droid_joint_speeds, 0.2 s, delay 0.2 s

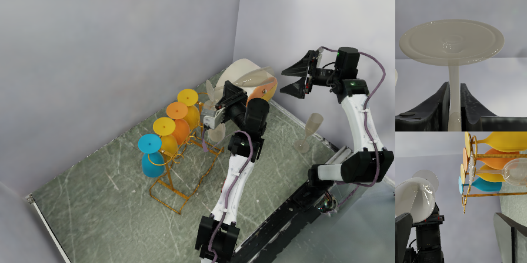R joints -39 64 74 -34 -68 64, 282 -317 419, 85 50 -14, -8 -13 -99, 80. L joints -63 110 114 -4 -56 -89, 366 -118 462, 99 -10 0, 0 -1 100, 9. Camera -65 369 1153, 43 -37 -82, -65 -76 0

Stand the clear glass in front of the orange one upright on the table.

[0.08, 0.00, -0.12, 0.41, 0.01, 0.38, 0.08, 0.00, 0.00, -0.02, 0.00, 0.00, 0.00, 1.00]
